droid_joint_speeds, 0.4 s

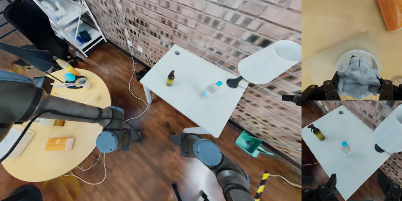R joints -127 -59 -107 -87 113 -48, 245 -499 432, 48 12 -87, 25 -97 0, 87. L joints 2 -112 -92 -65 89 198, 118 899 138, 0 0 -100, -96 28 -1, 70. Camera 81 4 761, 32 7 -95, 8 -100 -5

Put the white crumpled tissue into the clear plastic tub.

[0.00, 0.00, 0.00, 0.00, 0.00, 0.00, 0.01, 0.00, -0.01, -0.03, 0.04, 0.00, 0.00, 0.05]
